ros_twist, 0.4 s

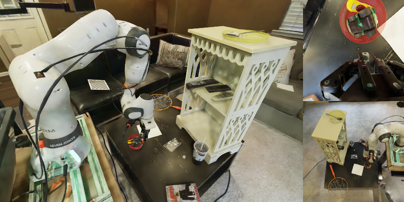R 393 103 106, -4 2 -100, 81 59 -2, 15. Camera 82 -498 900, 42 70 -58, 85 -52 -1

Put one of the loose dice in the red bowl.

twist: {linear: {x: -0.068, y: 0.118, z: -0.001}, angular: {x: -0.01, y: 0.00, z: -0.44}}
gripper: {position: 0.000}
